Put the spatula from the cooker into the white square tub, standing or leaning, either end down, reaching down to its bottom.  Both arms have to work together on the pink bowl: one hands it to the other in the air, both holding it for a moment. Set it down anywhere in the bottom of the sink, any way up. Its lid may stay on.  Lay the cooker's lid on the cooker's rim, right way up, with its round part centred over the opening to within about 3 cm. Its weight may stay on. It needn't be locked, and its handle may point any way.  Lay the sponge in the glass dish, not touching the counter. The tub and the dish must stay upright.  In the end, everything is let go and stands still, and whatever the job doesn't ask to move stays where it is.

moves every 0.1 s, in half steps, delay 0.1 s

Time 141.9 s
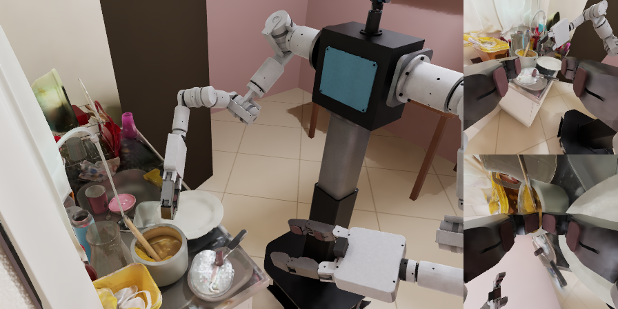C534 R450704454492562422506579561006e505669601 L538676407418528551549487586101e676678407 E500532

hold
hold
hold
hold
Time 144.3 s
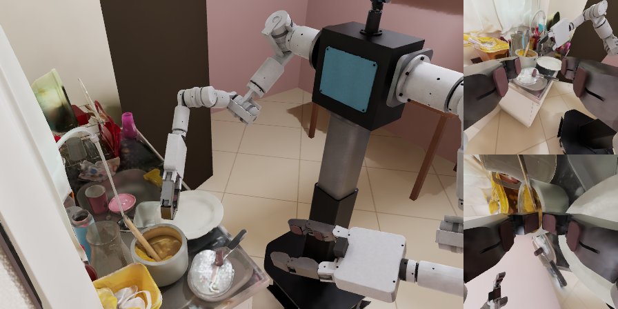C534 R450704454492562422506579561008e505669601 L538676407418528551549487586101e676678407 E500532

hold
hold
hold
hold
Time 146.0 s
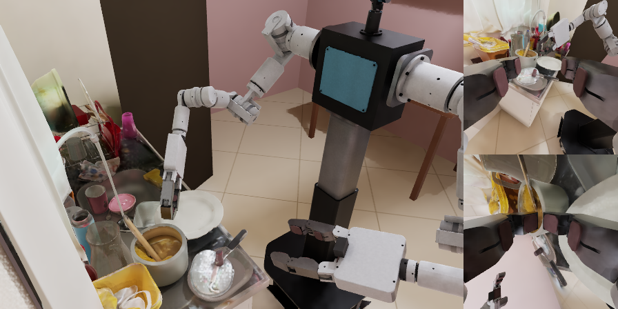C534 R450704454492562422506579561007e505669601 L538676407418528551549487586101e676678407 E500532

hold
hold
hold
hold
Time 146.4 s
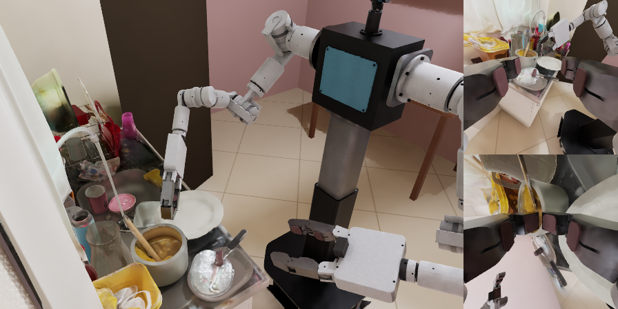C534 R450704455492562422506579561006e505669601 L538676407418528551549487586101e676678407 E500532

hold
hold
hold
hold
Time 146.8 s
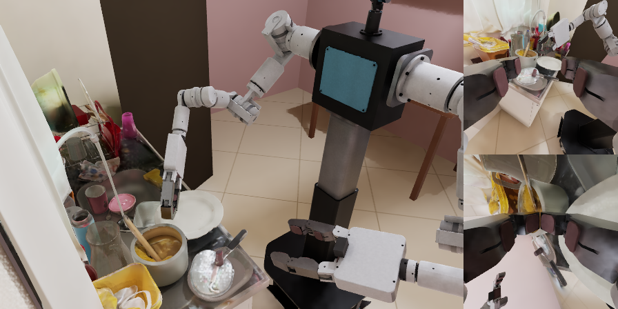C534 R450704455492562422506579561007e505669601 L538676407418528551549487586101e676678407 E500532

hold
hold
hold
hold
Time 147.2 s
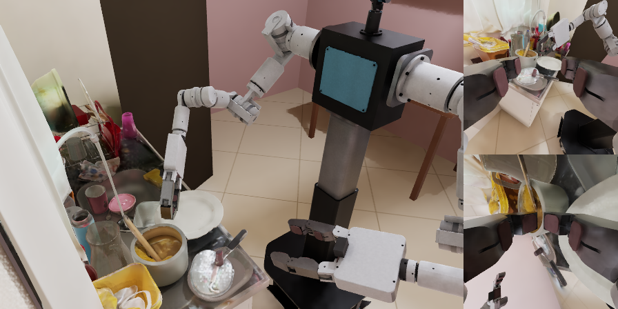C534 R450704455492562422506579561008e505669601 L538676407418528551549487586101e676678407 E500532

hold
hold
hold
hold
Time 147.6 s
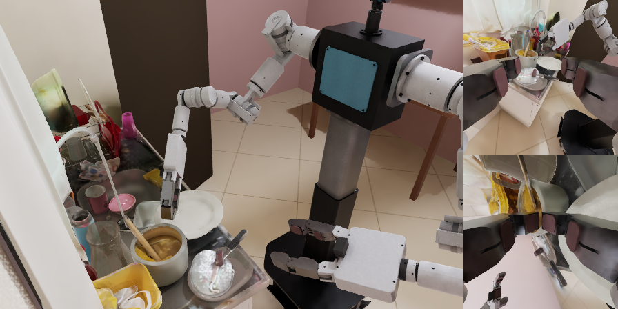C534 R450704455492562422506579561007e505669601 L538676407418528551549487586101e676678407 E500532

hold
hold
hold
hold
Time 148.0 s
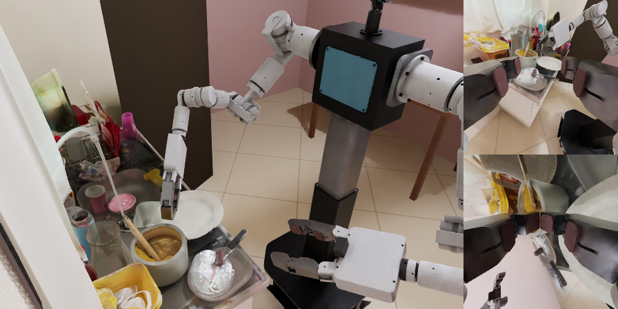C534 R450704455492562422506579561007e505669601 L538676407418528551549487586101e676678407 E500532

hold
hold
hold
hold
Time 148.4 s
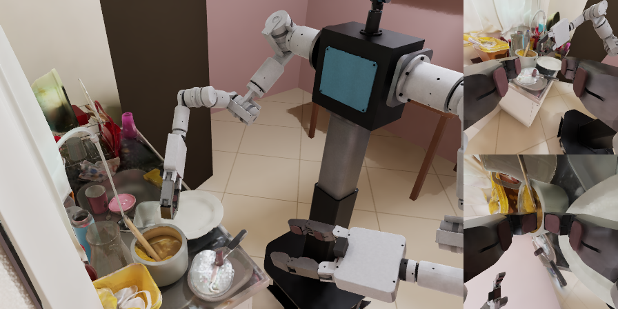C534 R450704455492562422506579561007e505669601 L538676407418528551549487586101e676678407 E500532

hold
hold
hold
hold
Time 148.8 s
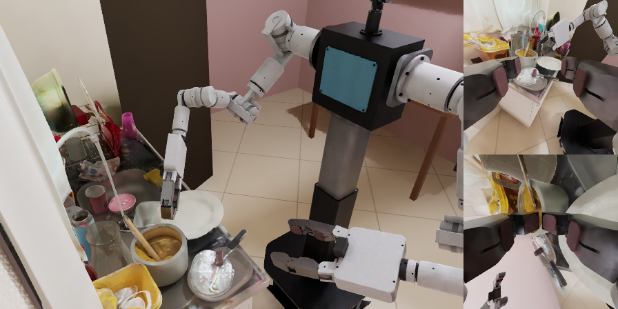C534 R450704455492562422506579561006e505669601 L538676407418528551549487586101e676678407 E500532

hold
hold
hold
hold
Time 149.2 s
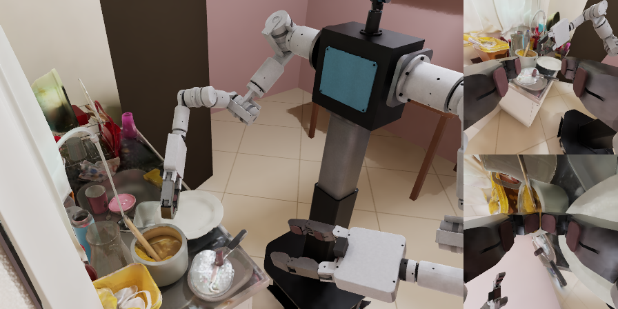C534 R450704455492562422506579561005e505669601 L538676407418528551549487586101e676678407 E500532

hold
hold
hold
hold
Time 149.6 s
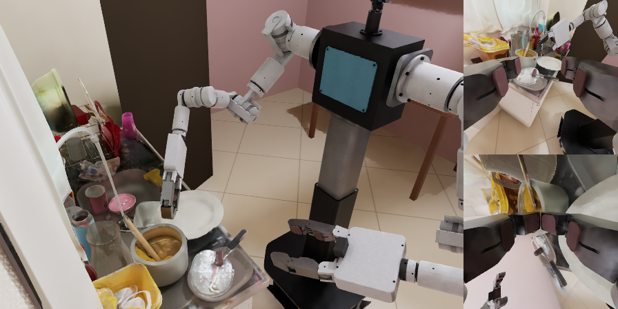C534 R450704455492562422506579561006e505669601 L538676407418528551549487586101e676678407 E500532

hold
hold
hold
hold
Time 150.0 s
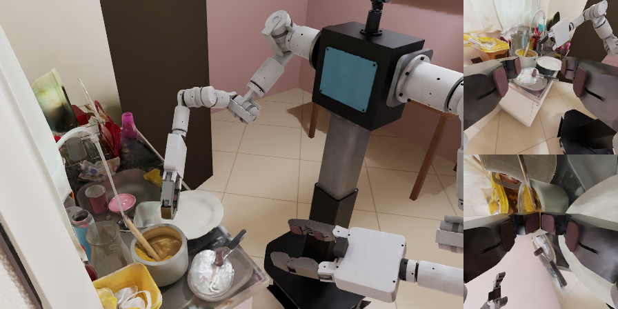C534 R450704455492562422506579561007e505669601 L538676407418528551549487586101e676678407 E500532

hold
hold
hold
hold
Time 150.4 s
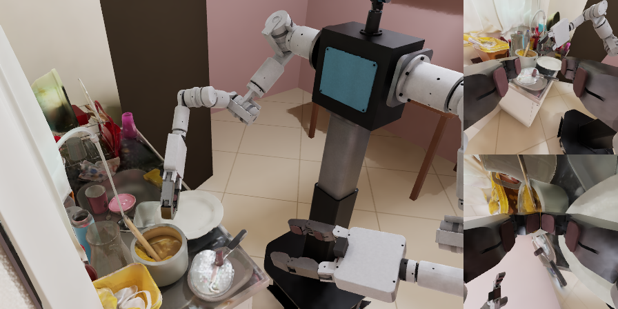C534 R450704455492562422506579561006e505669601 L538676407418528551549487586101e676678407 E500532

R502484516499500502525
R502468530499500502523
R473468523492496516521
R443474510482494531511
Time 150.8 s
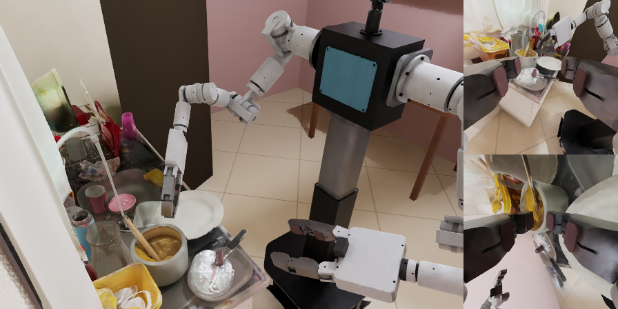C534 R449699457491560420503580560036e505670604 L538676407418528551549487586101e676678407 E500532

R428492500478494536500
R425502493479492539500
R425502490479492539500
R423502492477492538500
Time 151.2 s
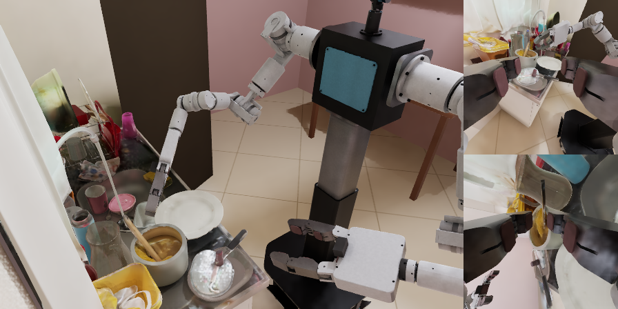C534 R435696456481542411475586546043e508674612 L538676407419528551549487586101e676678407 E500532

R438502495481494528500
R453504498488498518500
R477500499494500508500
R493500500e489492509
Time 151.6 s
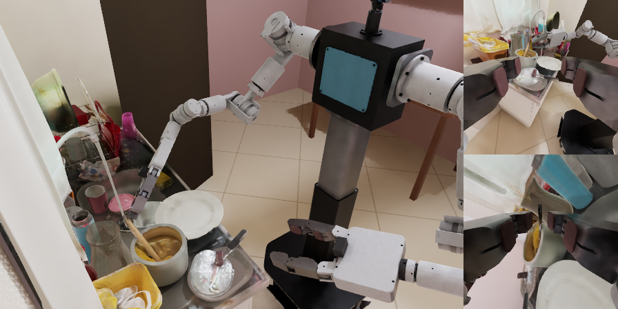C534 R423697456478528407458584535042e507674615 L538676407419528551549487586101e676678407 E500532

Re491492511
hold
hold
hold
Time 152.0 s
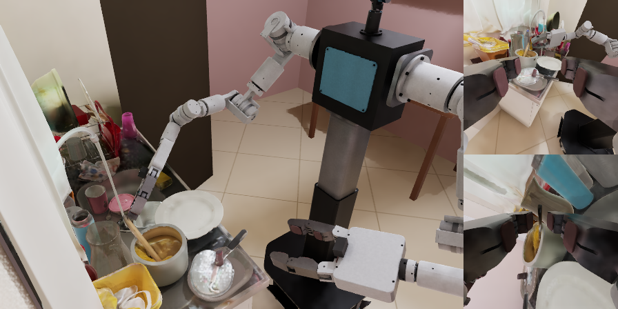C534 R423697455478527406458584534042e506673616 L538676407419528551549487586101e676678407 E500532

hold
hold
hold
hold
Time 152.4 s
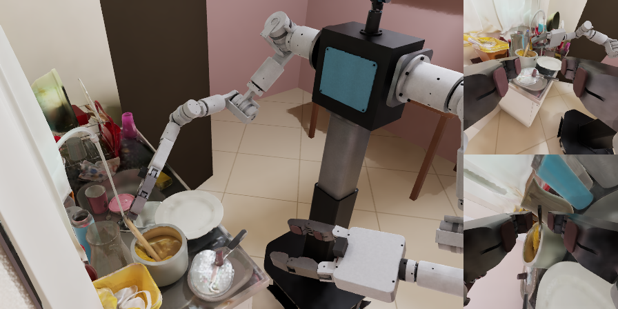C534 R423697455478527406458584534043e506673616 L538676407419528551549487586101e676678407 E500532

hold
hold
hold
hold
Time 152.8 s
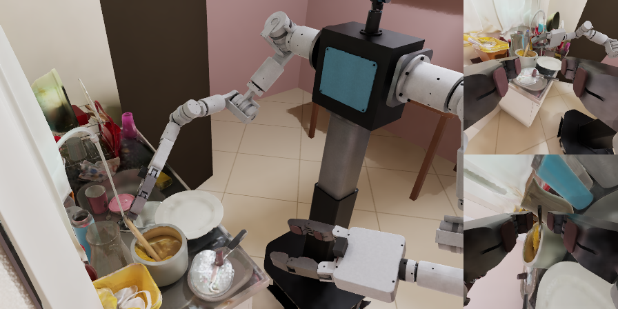C534 R423697455478527406458584535042e506673616 L538676407419528551549487586101e676678407 E500532

hold
hold
hold
hold
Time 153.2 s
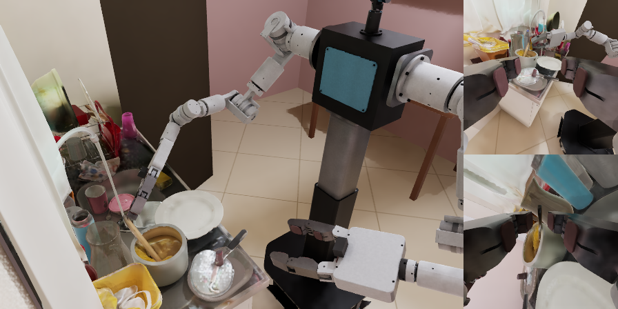C534 R423697455478527406458584535043e506673616 L538676407419528551549487586101e676678407 E500532

hold
hold
hold
hold
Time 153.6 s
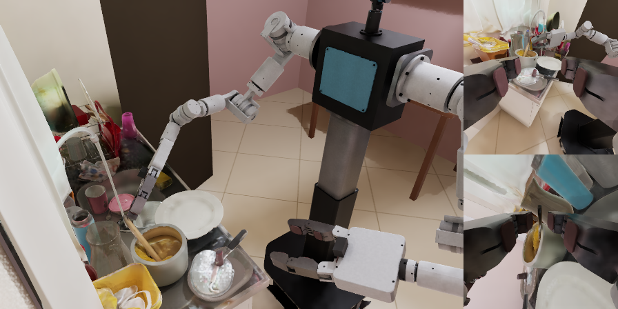C534 R423697455478527406458584535042e506673616 L538676407419528551549487586101e676678407 E500532

hold
hold
hold
hold
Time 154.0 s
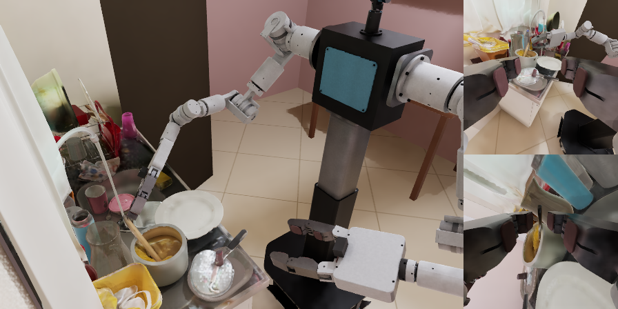C534 R423697455478527406458584535043e506673616 L538676407419528551549487586101e676678407 E500532

hold
hold
hold
hold
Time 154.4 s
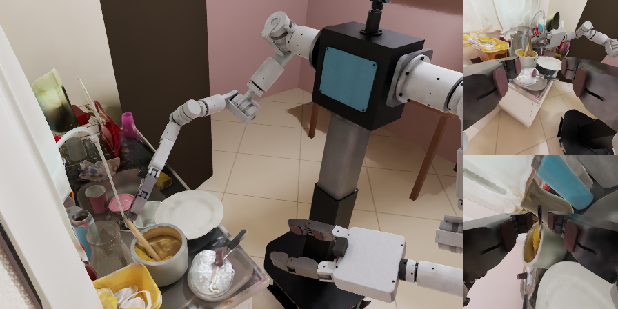C534 R423697455478527406458584535043e506673616 L538676407419528551549487586101e676678407 E500532

hold
hold
hold
hold
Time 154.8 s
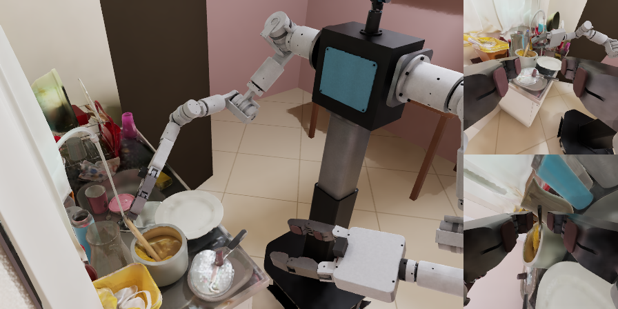C534 R423697455478527406458584535042e506673616 L538676407419528551549487586101e676678407 E500532

hold
hold
hold
hold
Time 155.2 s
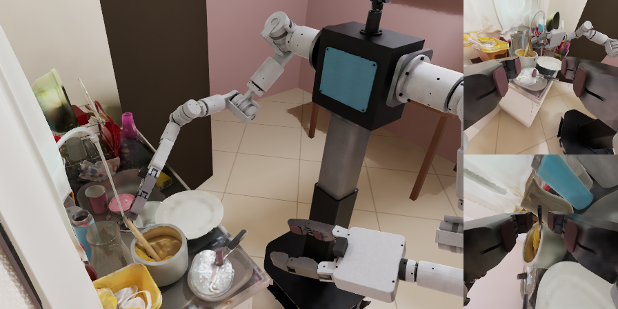C534 R423697455478527406458584535043e506673616 L538676407419528551549487586101e676678407 E500532

hold
hold
hold
hold
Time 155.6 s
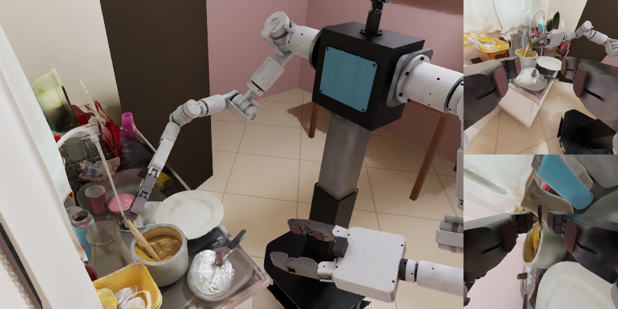C534 R423697455478527406458584535042e506673616 L538676407419528551549487586101e676678407 E500532

hold
hold
hold
hold
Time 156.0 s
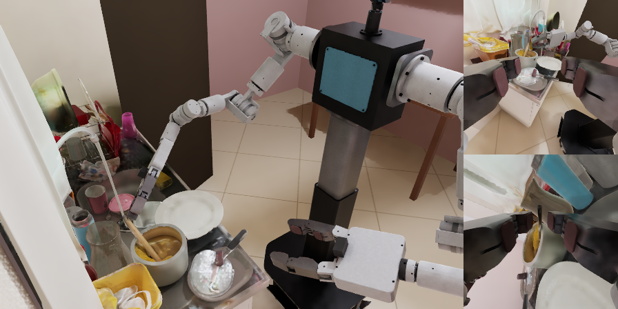C534 R423697455478527406458584535043e506673616 L538676407419528551549487586101e676678407 E500532

hold
hold
hold
hold
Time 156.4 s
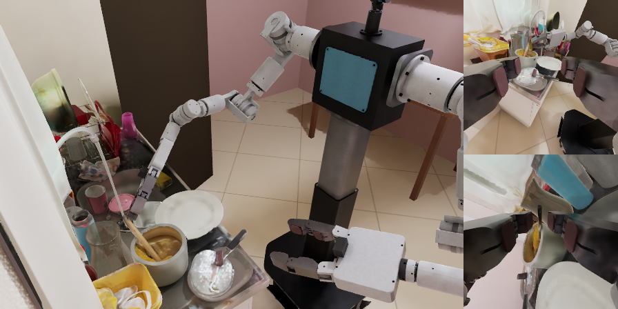C534 R423697455478527406458584535042e506673616 L538676407419528551549487586101e676678407 E500532

hold
hold
hold
hold
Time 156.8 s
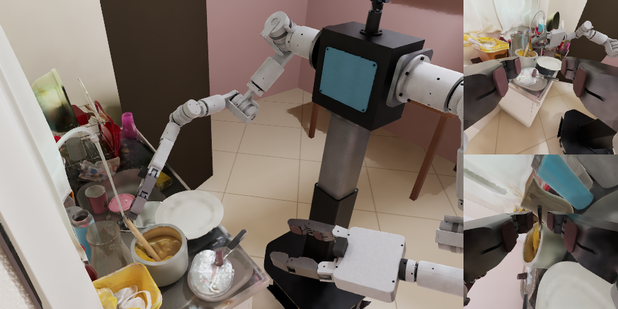C534 R423697455478527406458584535042e506673616 L538676407419528551549487586101e676678407 E500532

hold
hold
hold
hold
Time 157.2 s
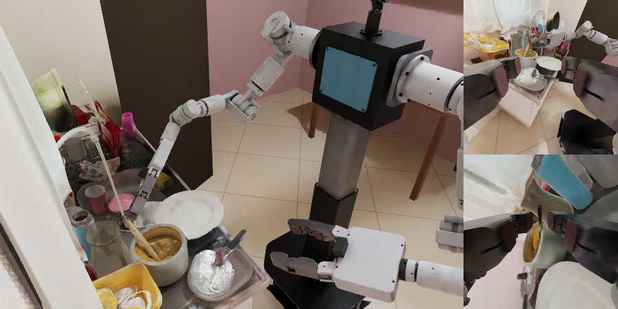C534 R423697455478527406458584535043e506673616 L538676407419528551549487586101e676678407 E500532

hold
hold
hold
hold
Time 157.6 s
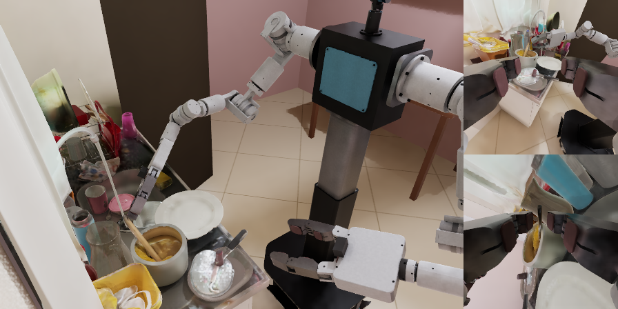C534 R423697455478527406458584535042e506673616 L538676407419528551549487586101e676678407 E500532

hold
hold
hold
hold
